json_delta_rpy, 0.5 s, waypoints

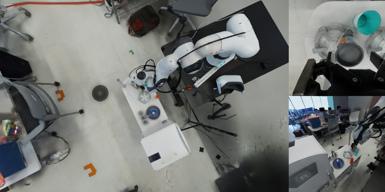R 632 -83 86, 8 0 -100, -4 100 0, 87. Camera 683 155 1511, -3 -8 -100, -92 40 0

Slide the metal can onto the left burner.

{"arm": {"position": {"x": 7.1, "y": -0.5, "z": -36.3}, "rotation": {"roll": -0.1, "pitch": -0.3, "yaw": 0.1}, "grip": 1.00}}
